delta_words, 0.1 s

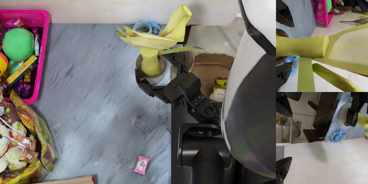R 295 864 493, -59 62 52, 8 -59 80, 92. L 25 886 443, -62 17 76, 76 -11 64, 82. Camera 967, 0 93 36, 100 0 0

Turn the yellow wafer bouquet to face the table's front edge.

R right 0 tipaway 0 L right 2 down 2 away 3 tipnear 2 ccw 9 tipright 1 close 1
